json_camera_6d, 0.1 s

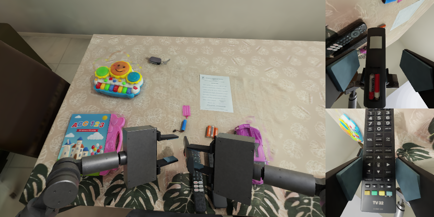R 87 138 427, -84 -6 54, 1 99 12, 47. L 30 124 463, 88 -4 48, 1 -99 -11, 65. Camera 608, 0 -48 -88
{"right": {"position": [0.087, 0.138, 0.427], "rotation": [0.541, -0.108, 0.834, 0.009, 0.992, 0.122], "gripper": 0.047}, "left": {"position": [0.030, 0.124, 0.463], "rotation": [-0.481, -0.098, 0.871, 0.010, -0.994, -0.106], "gripper": 0.065}}

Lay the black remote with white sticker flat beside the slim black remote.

{"right": {"position": [0.083, 0.153, 0.432], "rotation": [0.592, -0.268, 0.760, 0.187, 0.963, 0.193], "gripper": 0.003}, "left": {"position": [-0.019, 0.119, 0.455], "rotation": [-0.480, -0.096, 0.872, 0.012, -0.995, -0.103], "gripper": 0.065}}
